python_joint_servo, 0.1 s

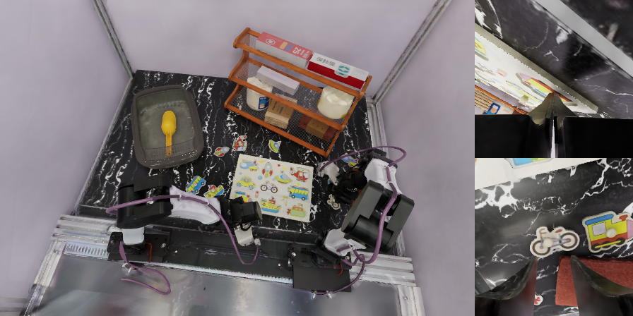R joints -27 86 49 -58 -21 -99, 211 -379 53, 11 35 -93, 95 -31 -1, 34. L joints -77 107 53 -15 -20 80, 174 -28 15, 43 -25 -87, -36 83 -42, 0. Camera -165 -34 975, 48 3 -88, 6 -100 1
right.servo_j([-0.469, 1.495, 0.856, -1.004, -0.368, -1.727])
right.gripper.move(0.034)
left.servo_j([-1.344, 1.870, 0.923, -0.253, -0.354, 1.394])
left.gripper.move(0.000)

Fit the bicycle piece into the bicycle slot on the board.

right.servo_j([-0.466, 1.500, 0.827, -0.992, -0.383, -1.744])
right.gripper.move(0.035)
left.servo_j([-1.346, 1.888, 0.886, -0.268, -0.303, 1.366])
